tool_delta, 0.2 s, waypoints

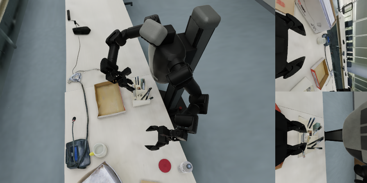R -34 1046 691, 61 78 12, 20 0 -98, 46. L 46 994 249, -82 57 8, 10 0 99, 92. Camera 1208, 0 85 53, 100 0 0

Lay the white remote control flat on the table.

R526498459501498500492
